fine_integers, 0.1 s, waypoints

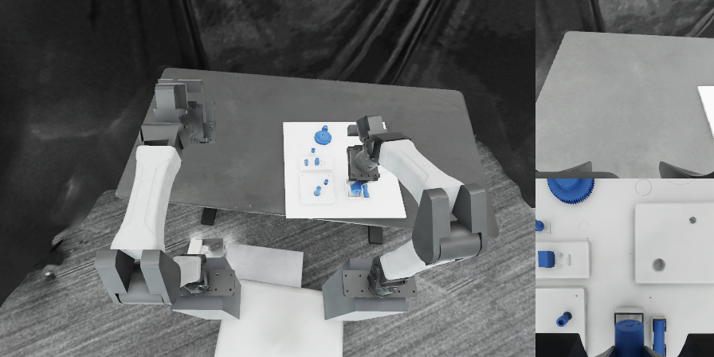R 284 -209 63, 30 1 -95, 1 -100 0, 28. L 342 248 229, 75 -1 -66, -2 -100 -1, 74. Camera -131 50 871, 47 1 -88, 1 -100 -1
28449,-20879,6279,-31008,-173,-4742,2782,34246,24794,22932,-28615,352,-12939,7388

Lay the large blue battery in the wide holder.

28469,-20881,5283,-31044,-172,-4476,0,34241,24808,22897,-28618,347,-12919,7396
